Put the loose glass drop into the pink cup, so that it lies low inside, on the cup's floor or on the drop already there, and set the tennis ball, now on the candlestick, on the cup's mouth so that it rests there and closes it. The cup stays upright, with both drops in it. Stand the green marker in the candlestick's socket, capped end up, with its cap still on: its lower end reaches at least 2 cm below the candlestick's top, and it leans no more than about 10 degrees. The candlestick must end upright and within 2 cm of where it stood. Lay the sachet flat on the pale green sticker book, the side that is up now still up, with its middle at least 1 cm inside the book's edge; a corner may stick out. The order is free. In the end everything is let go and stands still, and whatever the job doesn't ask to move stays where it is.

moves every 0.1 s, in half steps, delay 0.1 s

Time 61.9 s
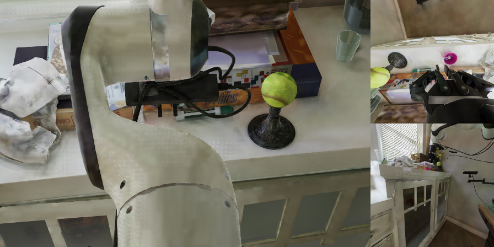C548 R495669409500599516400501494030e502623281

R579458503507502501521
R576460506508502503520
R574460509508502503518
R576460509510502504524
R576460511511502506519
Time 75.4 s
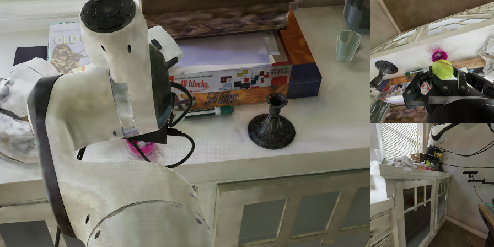C548 R480677412503593536401498514064e499616270

R497504483
R499508487
R501508496
R501506501
R501502507
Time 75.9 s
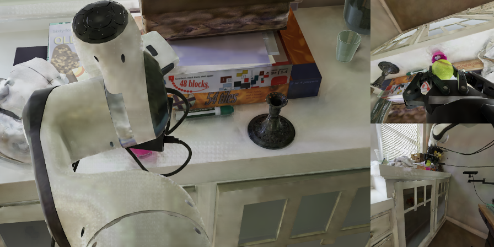C548 R480677409505593537401500514064e499614267

R501500507
R501500507
R501500507
R501500507
R501500507
R501500507
R501500507
R501500507
R501500507
R499500507
R500500506
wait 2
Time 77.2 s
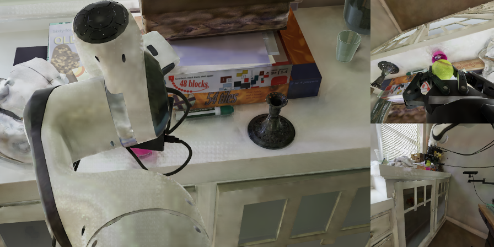C548 R480677410505593537401500514064e499614268

hold
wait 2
R500510497
R500520497
R500526497
R500530497
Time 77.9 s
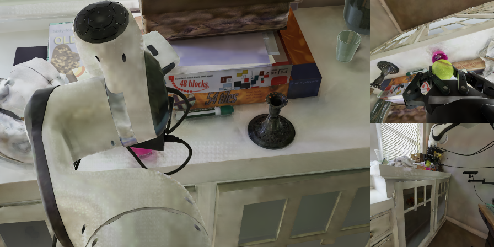C548 R480678410505593537401500514064e499615268

R500526497
R501524496
R501522493
R500524492
R500520492
